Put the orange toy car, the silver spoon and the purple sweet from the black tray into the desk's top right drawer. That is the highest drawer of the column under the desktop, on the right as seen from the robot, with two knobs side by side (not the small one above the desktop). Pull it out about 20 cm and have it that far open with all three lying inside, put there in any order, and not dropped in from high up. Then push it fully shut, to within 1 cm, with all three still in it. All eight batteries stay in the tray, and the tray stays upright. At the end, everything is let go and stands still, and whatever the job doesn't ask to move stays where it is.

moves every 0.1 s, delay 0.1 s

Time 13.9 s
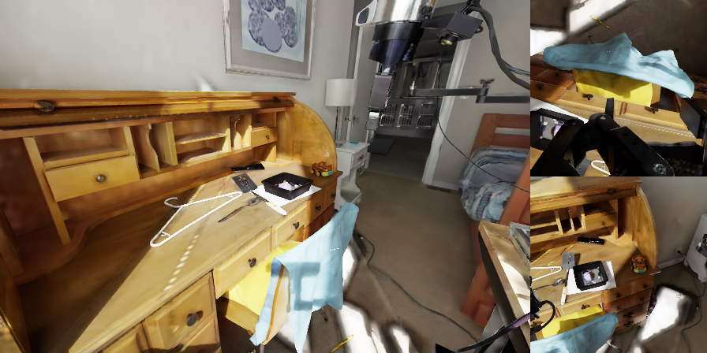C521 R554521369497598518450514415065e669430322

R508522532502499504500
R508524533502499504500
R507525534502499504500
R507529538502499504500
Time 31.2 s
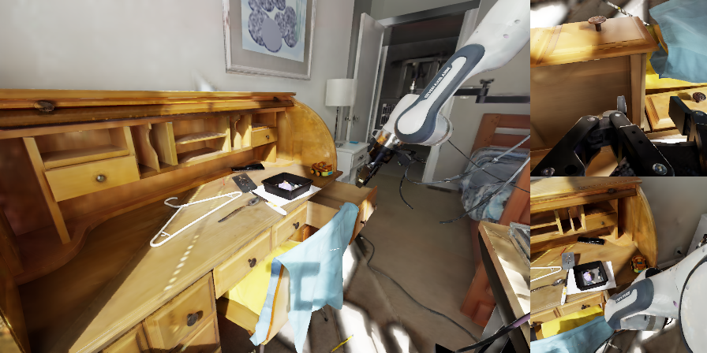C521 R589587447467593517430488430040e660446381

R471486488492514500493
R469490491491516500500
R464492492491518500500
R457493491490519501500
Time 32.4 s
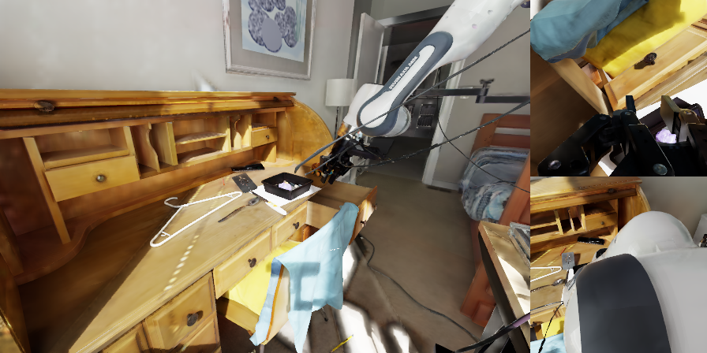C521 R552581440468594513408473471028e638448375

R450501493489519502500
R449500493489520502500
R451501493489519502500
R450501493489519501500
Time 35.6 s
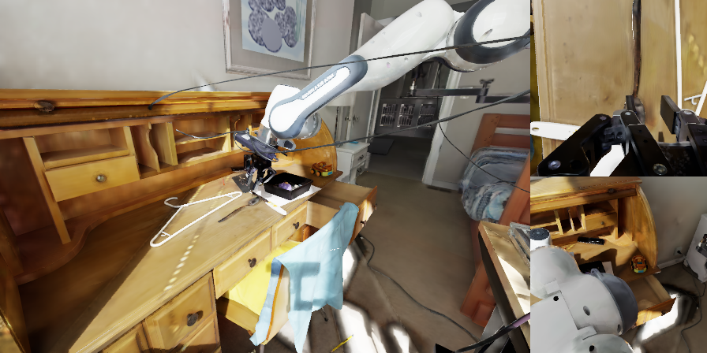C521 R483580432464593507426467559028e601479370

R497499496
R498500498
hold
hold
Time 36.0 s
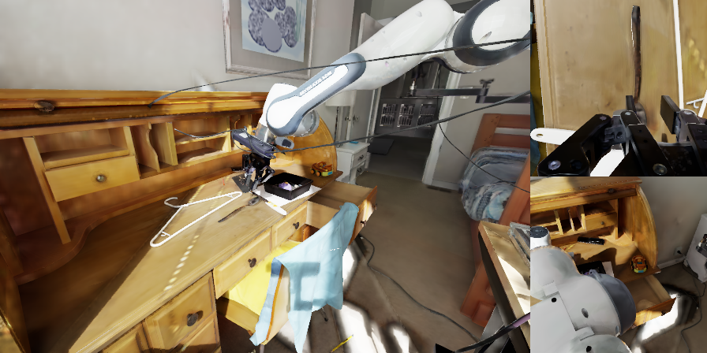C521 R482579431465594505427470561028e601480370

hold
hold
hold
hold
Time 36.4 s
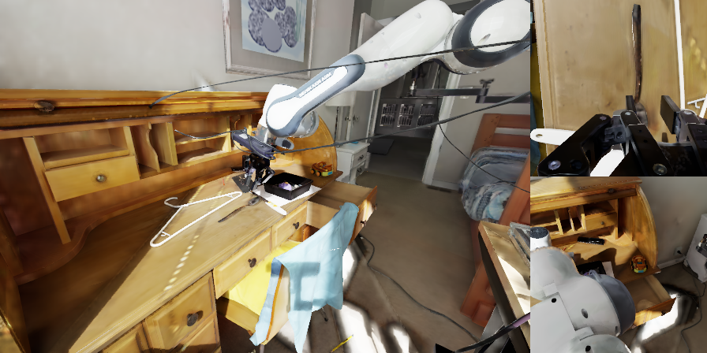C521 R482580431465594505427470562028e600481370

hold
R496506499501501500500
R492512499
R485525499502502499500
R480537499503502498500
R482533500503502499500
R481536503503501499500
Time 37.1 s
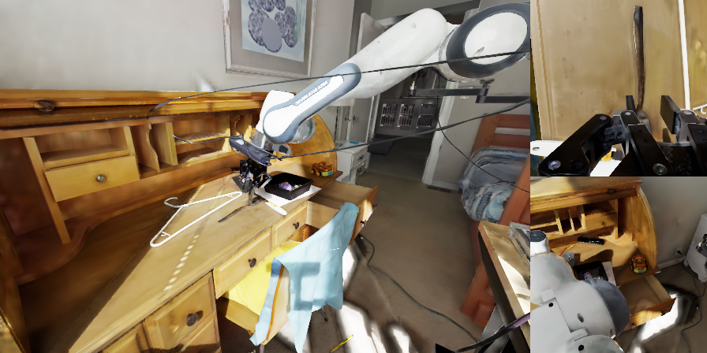C521 R480586430466594505428471563028e598486369

R482536507503501499500
R483532510503501500500
R485530511503500500500
R488522510503500500500
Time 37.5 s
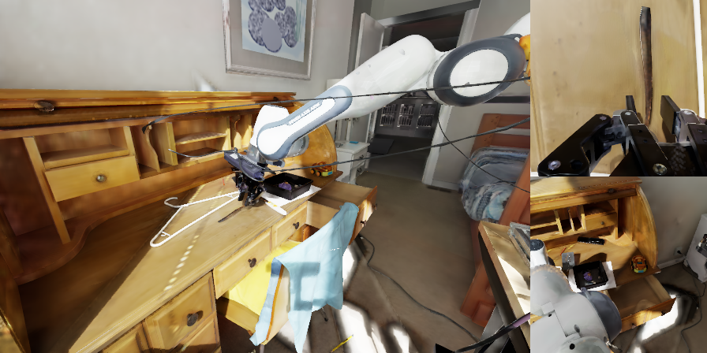C521 R476595429467594506428471563028e595496369

R491515509
R494508509
R495505508
R497503508
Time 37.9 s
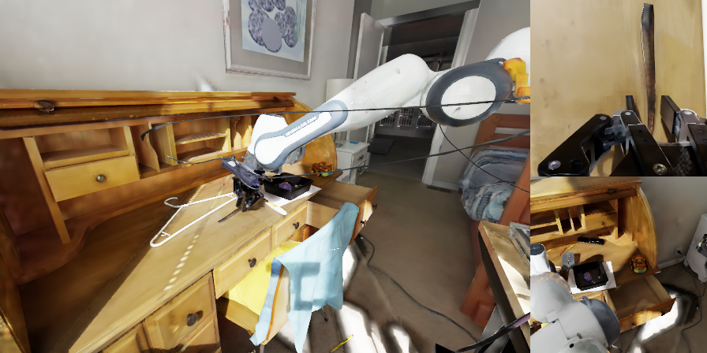C521 R473601429466594506428470563028e594506369

R498504507
R499504507503501499472
R500503507503501499472
R501502506502501499475
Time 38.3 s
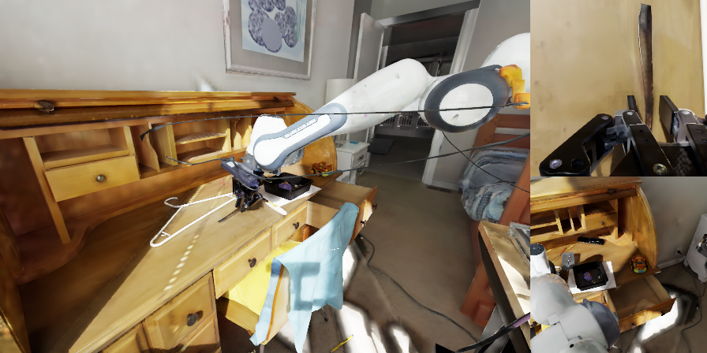C521 R472602430466594506428470563021e594508369

R501501506502500499484
R501501506502500499491
R501501506502500499492
R501501506502501499492
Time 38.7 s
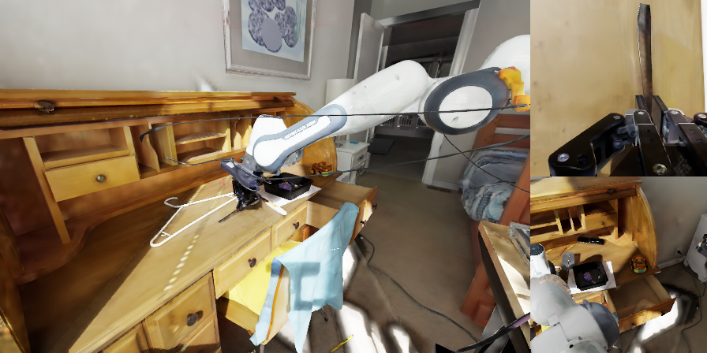C521 R472602430467594507428470563009e594509369

R502501505
R502501504
R502502502
R502501501
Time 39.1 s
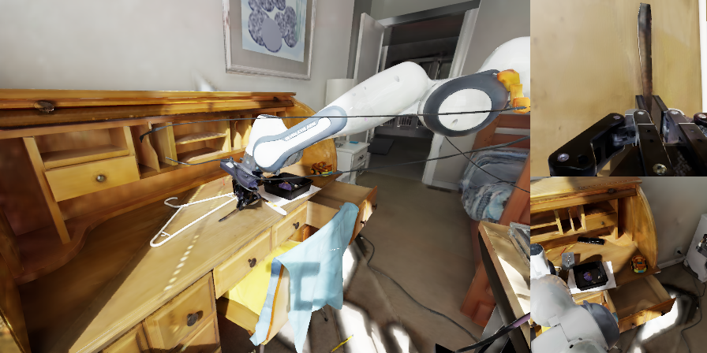C521 R472602431467594509428469563009e594510369

R503491501
R504481502
R509460504
R513440504
R519433503
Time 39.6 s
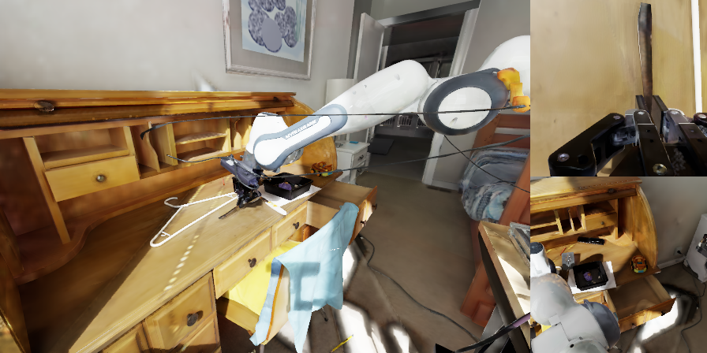C521 R472598433467594510429468563009e594507369

R525434500
R526449496498498498492
R526464492498497498492
R522480489498497498492
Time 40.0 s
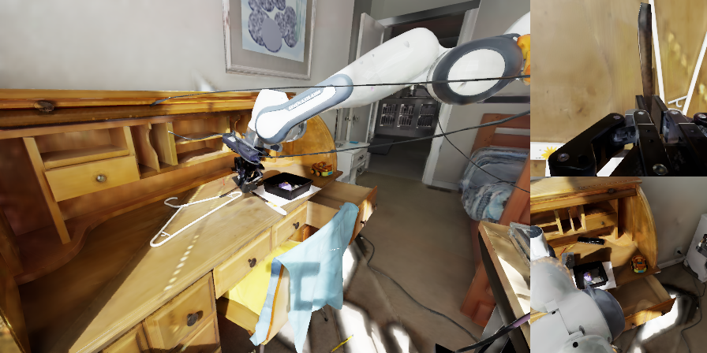C521 R474582437465593511431467564009e596495370

R517490487498496498492
R513495487498496498492
R510495488498496499492
R508494489499496499492
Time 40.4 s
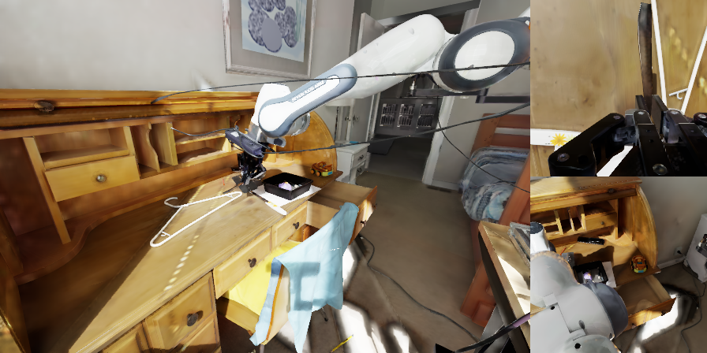C521 R477578437467594510431468565009e597489370

R507493489499496500492
R507494489499497500492
R507499490
R507505492
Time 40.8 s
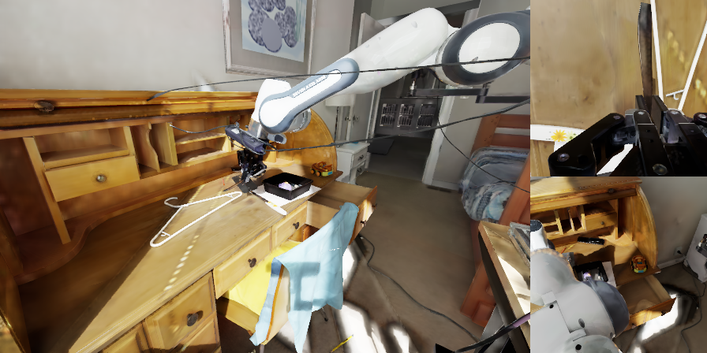C521 R477575436467594510429468562009e598487369

R506511494
R504512497
R501509500
R499504501
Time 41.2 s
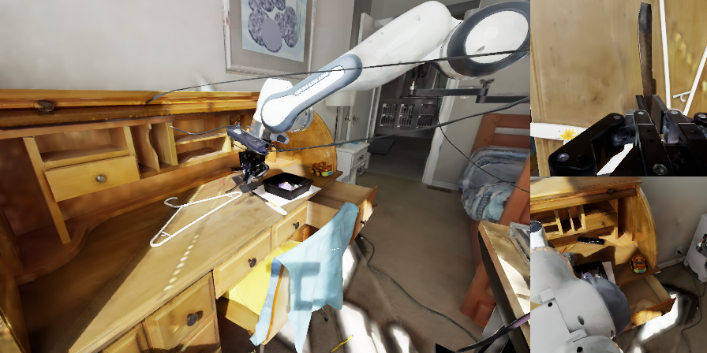C521 R480577434468594509428469562009e599484369

R497500502
R496498502
R497498502
R497498502
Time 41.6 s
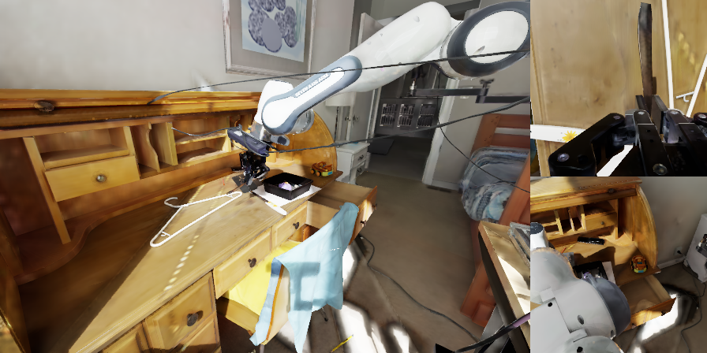C521 R480577434467594508428469563009e599484369

R497499502
R497499502
R498500502
R499501501
R499502501
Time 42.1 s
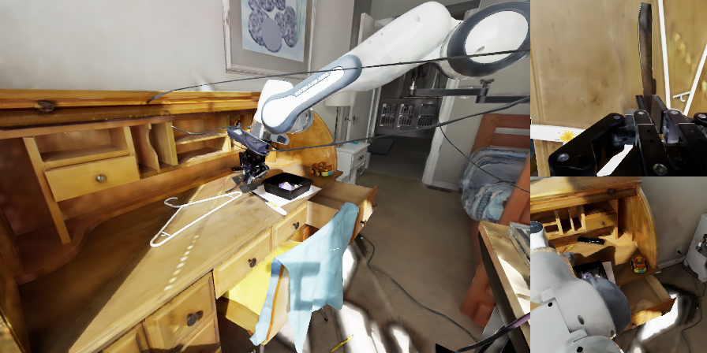C521 R479576435467594509429469562009e599484369

R499503500
R499503500
R500503500
R500502500
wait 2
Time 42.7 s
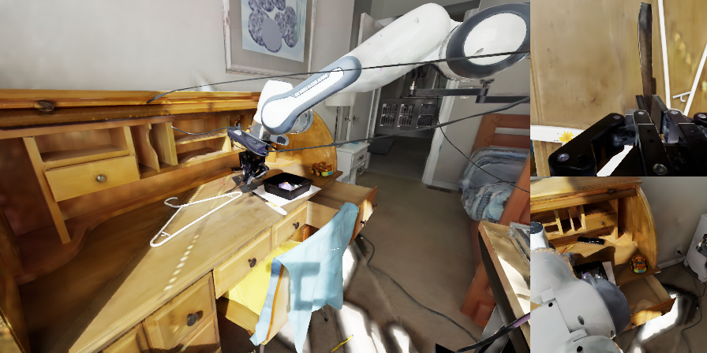C521 R479577435467594509429469562009e599484369

hold
hold
hold
hold
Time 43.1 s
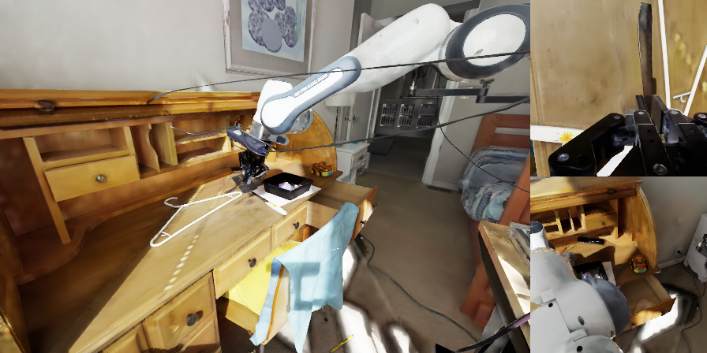C521 R479577435467594509428469562009e599485369

hold
R510501503499499499492
R519502506
R533502510499497498492
R544502512498497497492
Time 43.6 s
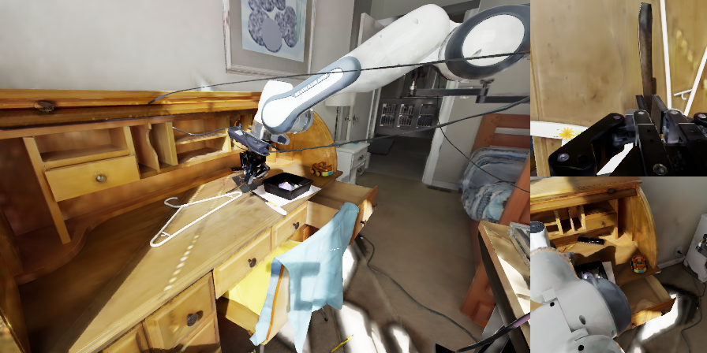C521 R481578436467594508428470562009e599484370

R552499510498496497492
R542495503498497498492
R543493500498497498492
R545494499499497499492
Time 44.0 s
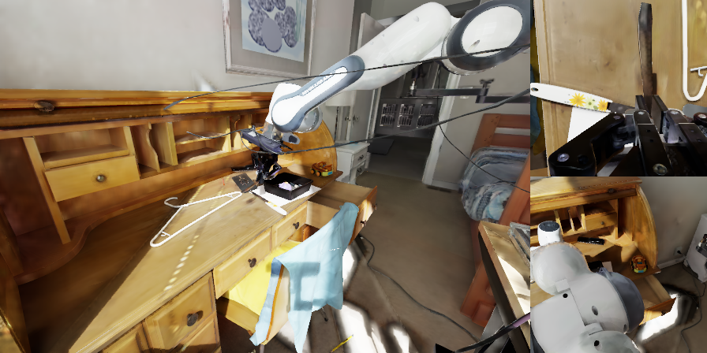C521 R492580443470595506425473560009e603480373

R550495500499496498492
R544496499499497499492
R546495501499497499492
R547495501499497499492
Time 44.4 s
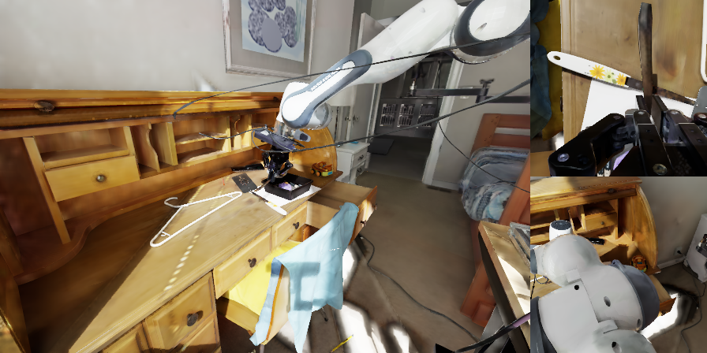C521 R503580446473596503422476558009e608474375

R551496503500496499492
R543496500500497499492
R544496500500497499492
R546496500500497499492
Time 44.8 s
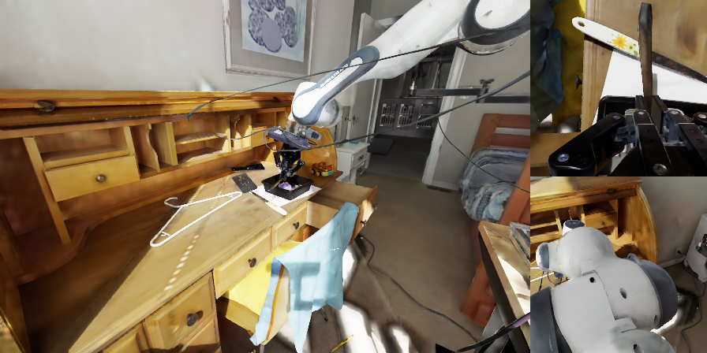C521 R513580450475597501420478556009e612470377

R550496501500496498492
R543496500500497499492
R544495500500497499492
R546496500499497499492
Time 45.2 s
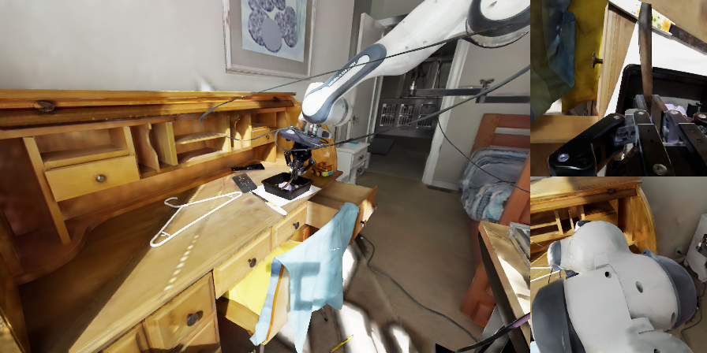C521 R526581454477597499417481553009e617466379

R550496501499496498492
R543496498499497498492
R545496498499497498492
R546495497499496498492
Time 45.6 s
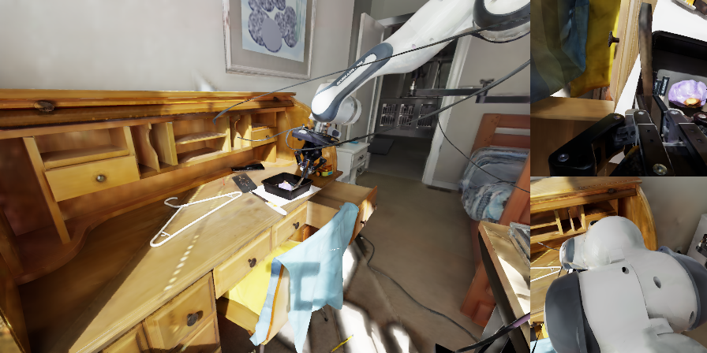C521 R537582459478598498416482551009e622464381

R551496498498496497492
R543495496498496498492
R545495497498497497492
R546495497498496497492
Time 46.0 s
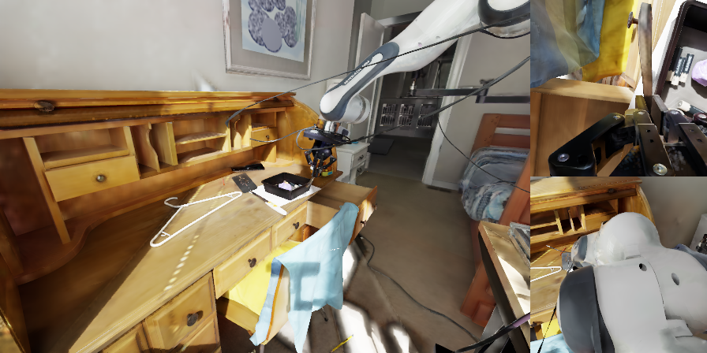C521 R549582463480598497414484548009e626461382

R550496498498496497492
R544496497499497497492
R546496499499497497492
R548497499499496496492
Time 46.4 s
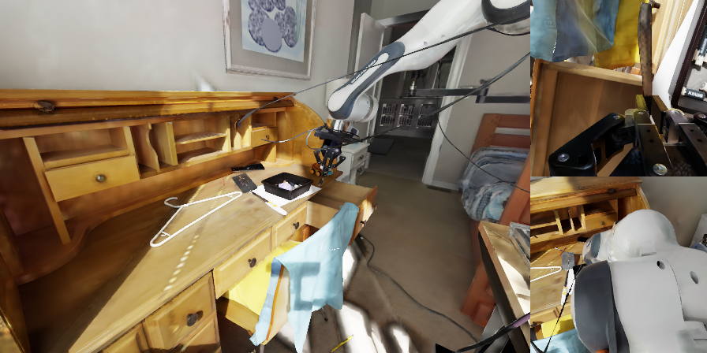C521 R560583466482598495412486545009e630460384

R552498501499495496492
R545497499499496496492
R545502501499496496492
R544507503499496495492
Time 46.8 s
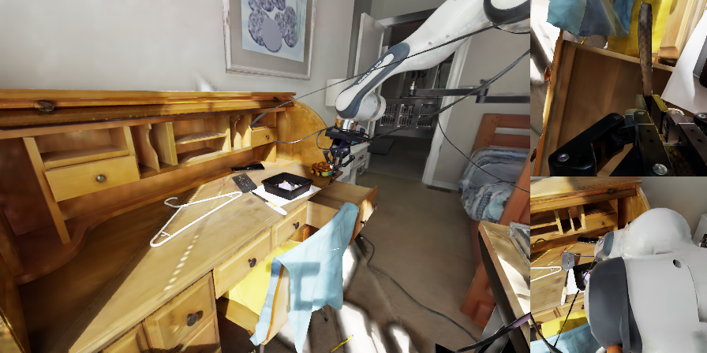C521 R571584470484598493410489542009e634459386

R547512506499495495492
R539511504500496495492
R536520508500495495492
R533527510499495494492
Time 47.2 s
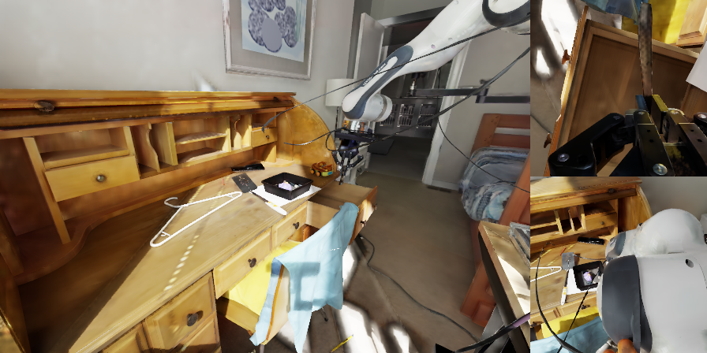C521 R582586473486599491409491540009e637460388

R532534514499494494492
R525529514500495494492
R521533518500496495492
R518536519500496495492
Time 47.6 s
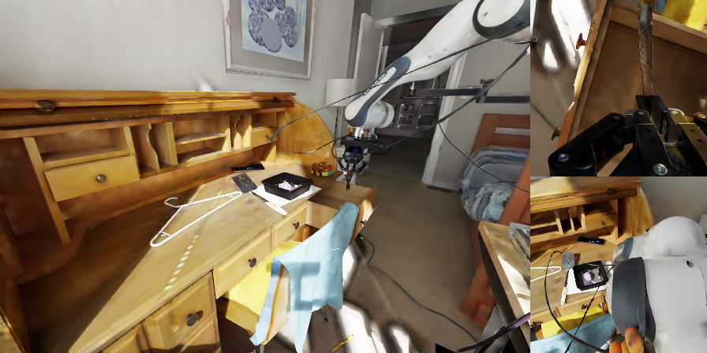C521 R589594476489599489407494536009e637465392

R518540522500495494492
R516534519500496495492
R515536520500497495492
R515537521500497496492
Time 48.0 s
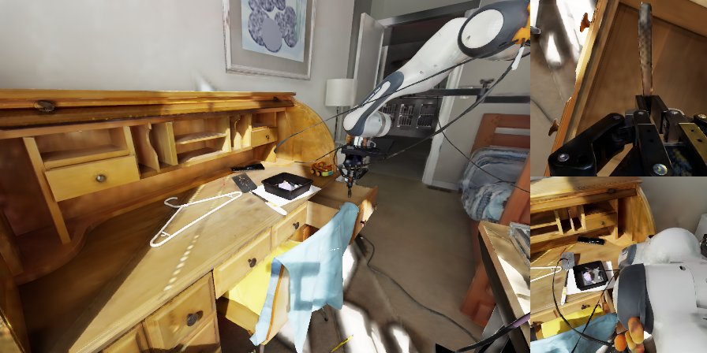C521 R593604481491599488406496534009e637473397

R516541523501498497492
R514534520501498497492
R512538518501499497492
R508540517501499497492
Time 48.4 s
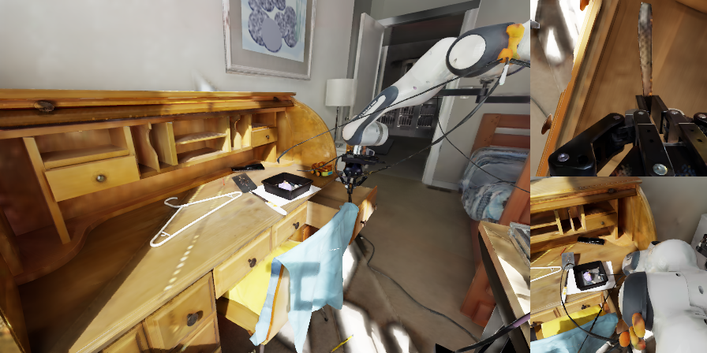C521 R596615486492599487406497533009e637483402

R506541516501498497492
R503545514501498497492
R501546513501498497492
R499544511502499497492
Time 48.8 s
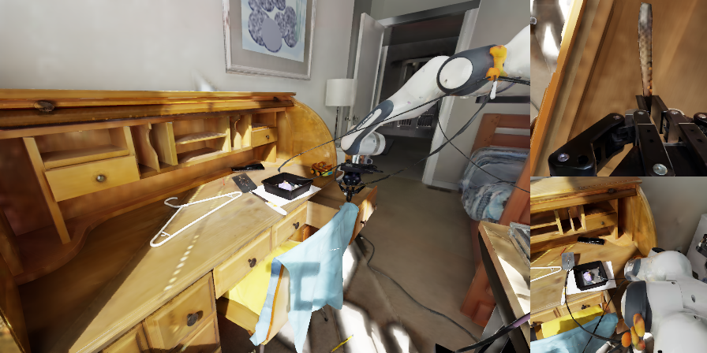C521 R597626489492599487406497533009e636494405

R500531510502499497492
R500526509502499497492
R499522509502499498492
R499520508502499497492
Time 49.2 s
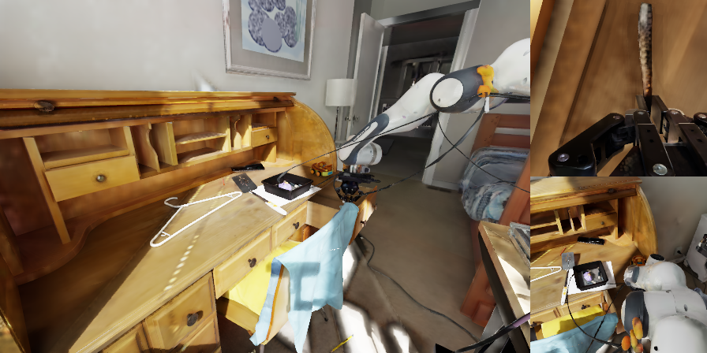C521 R597636490493599487405497532009e636503406

R500519507502499497492
R500517506501499497492
R500511505501499497492
R501509504501499497492
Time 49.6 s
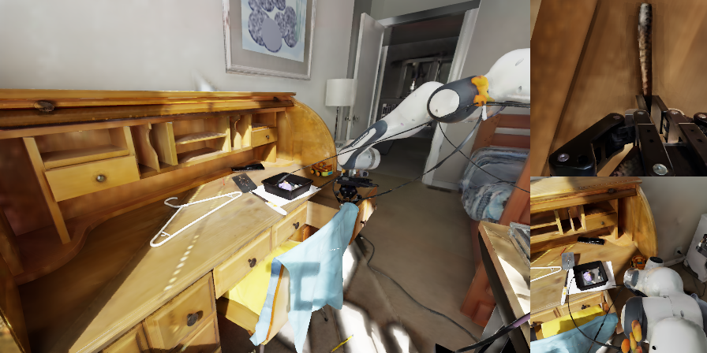C521 R596641491492599487405497532009e635510407

R501509504501500497492
R501509503501500497492
R501510503501500497492
R502509503502500497492
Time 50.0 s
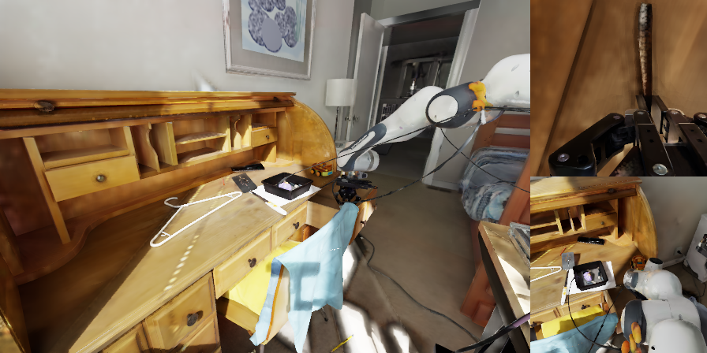C521 R595644492492599487405497532009e635513407

R502509502502500497492
R503509501502500497520
R503509501501500497520
R503509501501500497519
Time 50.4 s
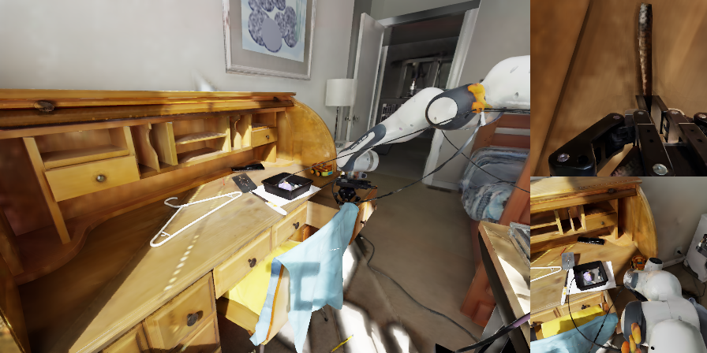C521 R595644492492599487405497532013e635514406

R503507501502500497511
R503504502502500497500
R502501502
R500500503
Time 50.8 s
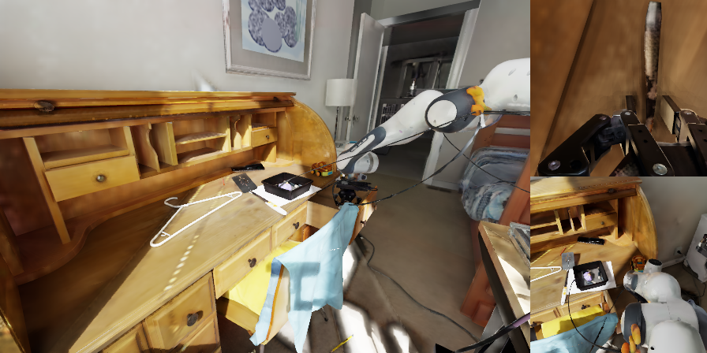C521 R596646492494599487405498531029e635516406

R499500502
hold
hold
hold
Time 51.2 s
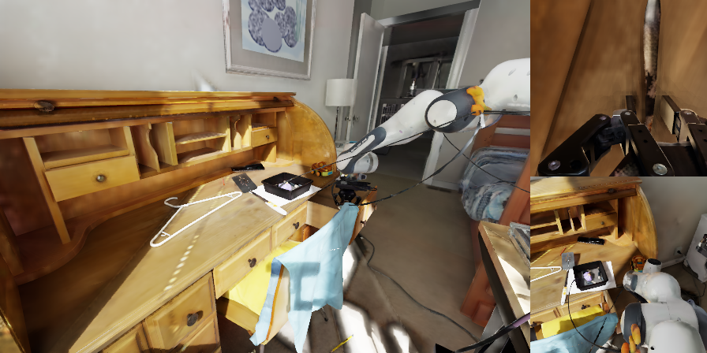C521 R596646493495599488405499531029e635516406

hold
hold
hold
hold
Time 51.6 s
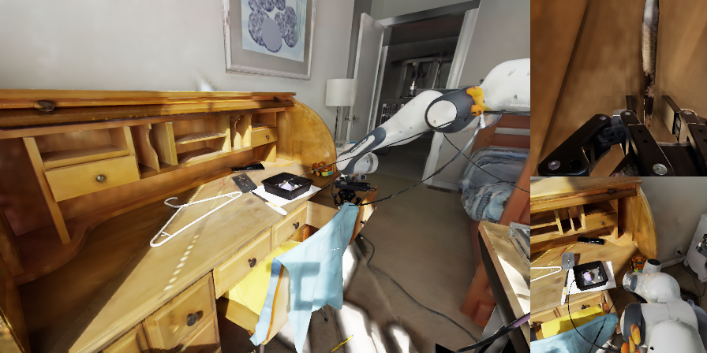C521 R596646493495599489405499532029e635516406

hold
R502490498
R503481497
R506459495
R510438492
R512420489
R514410485
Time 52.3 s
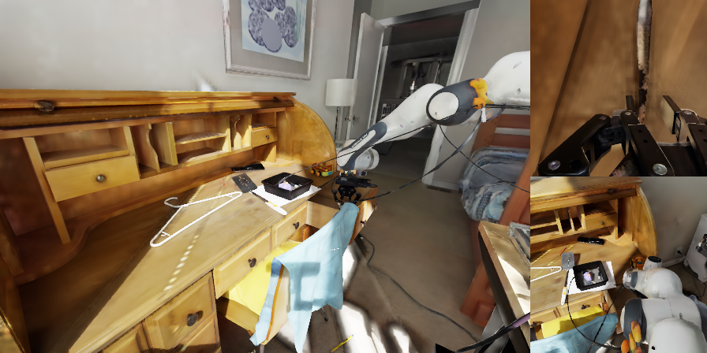C521 R595639494494599491405498532029e635509406

R514431483497499499500
R515432480496499499500
R514432478495499499500
R511426483497497499500
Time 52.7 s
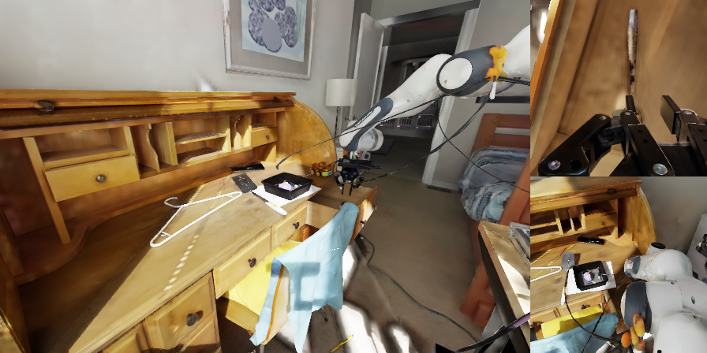C521 R596618495494599492405497532029e636491404

R508418487498495499500
R503422494502489499500
R498429499505484499500
R494445504507479499540
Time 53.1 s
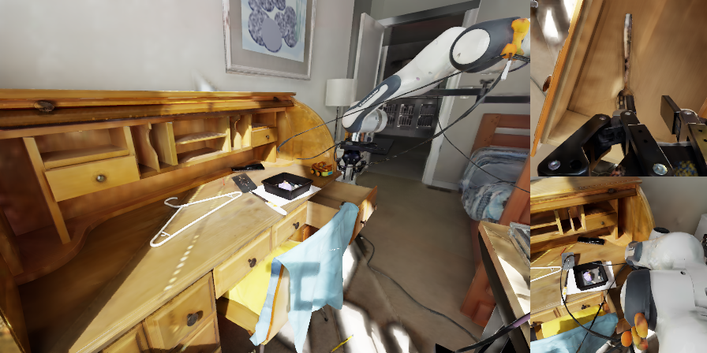C521 R596597497494600495404496529029e638478400

R490458507509476498540
R489470511510475499540
R487478515511474499540
R487483518512474500536
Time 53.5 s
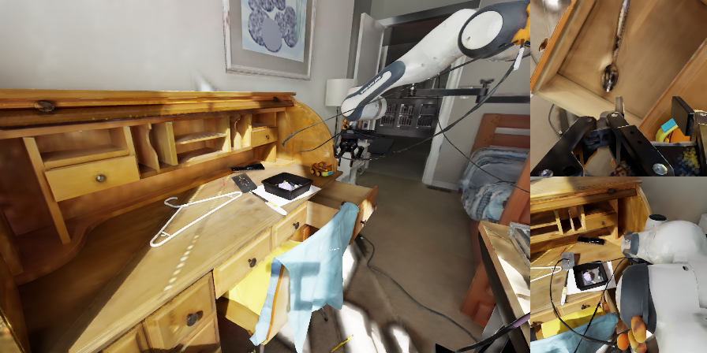C521 R592585502496600505400495508053e638472397

R486486520512474500528
R486488522513474500520
R485490523513474500511
R485493524513474500500
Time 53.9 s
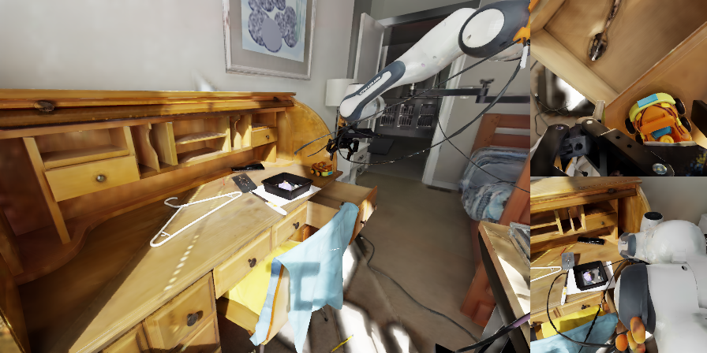C521 R587581508493598517401496485083e637472397

R486496524512474500500
R491499519509480500500
R493499519508483500500
R493498520507484500500
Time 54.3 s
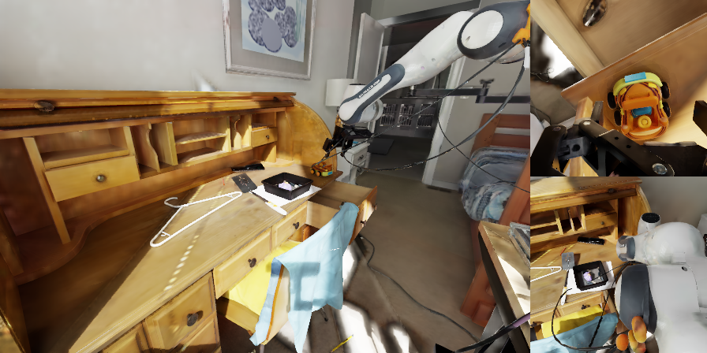C521 R582579514489596527407499464085e637473397

R492497520507485500500
R494498517506487500500
R495498516505489500500
R495499515505490500500
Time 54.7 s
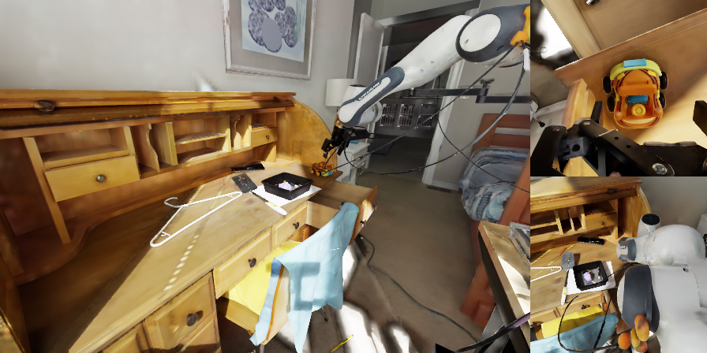C521 R580579517486594531411502455085e637475398

R495498516505490501500
R496498515505490501500
R497498514504490500500
R498499514504491500500
